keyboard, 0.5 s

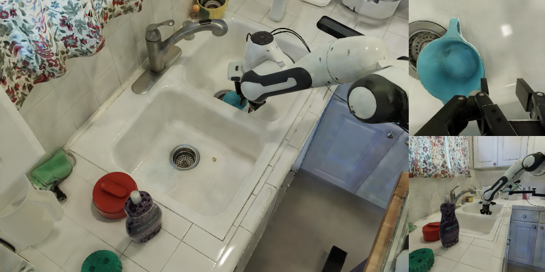R 159 1110 871, -3 100 3, 63 4 -78, 40. Camera 1007, 0 83 55, 100 0 0

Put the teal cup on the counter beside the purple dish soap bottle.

> r1 w1
